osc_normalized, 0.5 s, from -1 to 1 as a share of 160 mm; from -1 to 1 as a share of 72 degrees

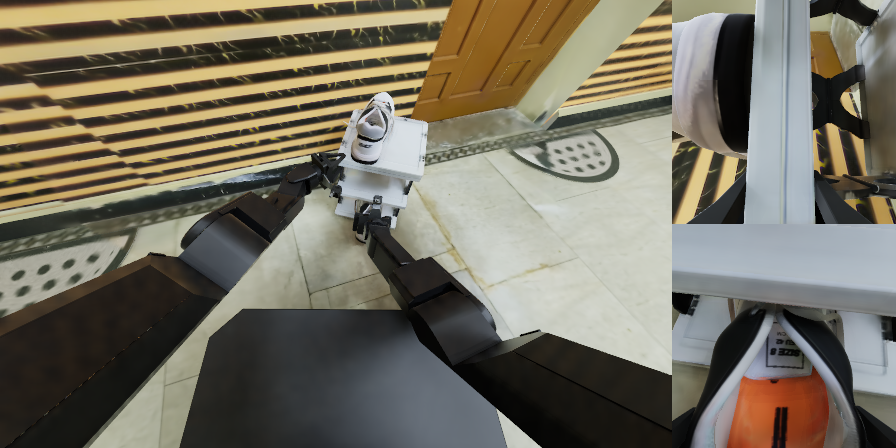R 642 -110 111, 75 -4 -66, -9 -99 -5, 81. L 733 2 313, 60 -80 1, 1 -1 -100, 32. Base. Camera 218 26 790, 51 -1 -86, 0 -100 2

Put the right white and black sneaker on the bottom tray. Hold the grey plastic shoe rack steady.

[0.302, -0.013, -0.003, -0.031, -0.072, 0.020, 0.17, -0.003, 0.007, -0.006, -0.003, 0.004, 0.003, 1.00, 0.000, 0.000, 0.000]
